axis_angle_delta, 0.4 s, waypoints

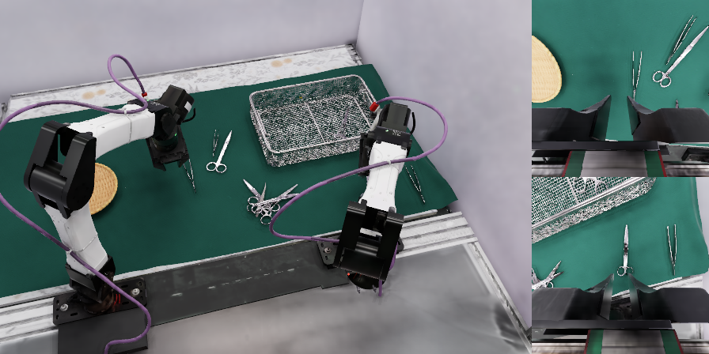R 153 -376 85, 54 -15 -83, -30 -95 -3, 29. L 298 103 87, 47 5 -88, 10 -99 0, 34. Camera -510 49 1008, 60 -14 -78, -23 -97 0

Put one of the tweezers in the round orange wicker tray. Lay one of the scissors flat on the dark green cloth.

right position: 0.1 -0.4 0.0; rotation: -0.98 -0.18 0.04 1.2; gripper: 2.9
left position: 0.3 -1.8 -0.5; rotation: -0.02 0.94 -0.35 4.4; gripper: 3.3
